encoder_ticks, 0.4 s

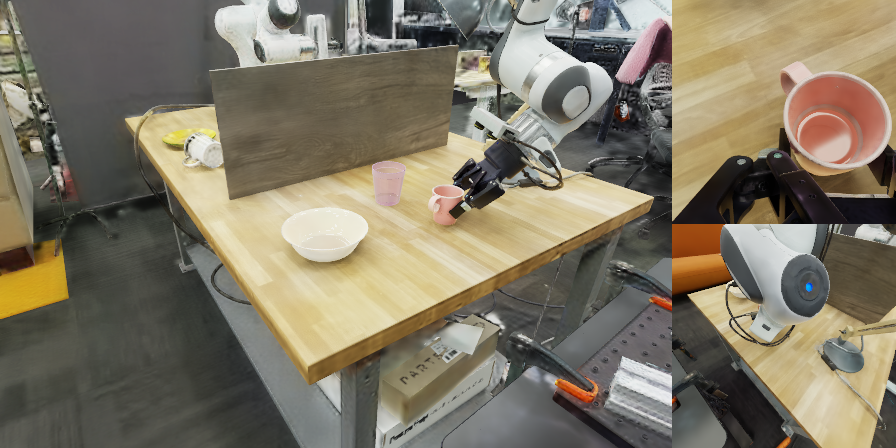R joints -19 32 -4 -129 80 132 25, 511 -82 38, 37 61 -70, 85 -52 1, 55. Camera 13 547 421, 72 -50 -48, -58 -82 -2
1834,2412,1997,582,2963,3554,2336,55

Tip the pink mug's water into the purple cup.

1833,2411,2000,575,2971,3563,2339,16
